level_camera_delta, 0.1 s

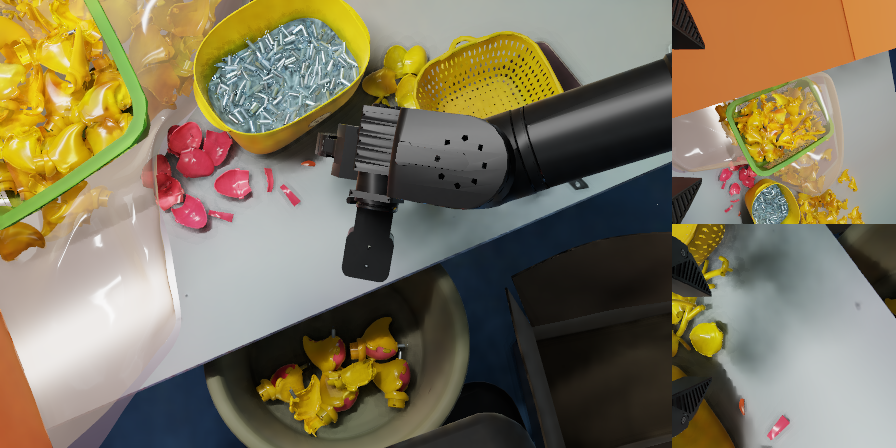R 46 971 336, 5 93 36, -99 -1 16, 76. L -385 502 96, -3 84 55, 100 -2 9, 108. Camera 1026, 0 97 24, 100 0 0

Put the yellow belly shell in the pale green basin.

R499504503503503499479
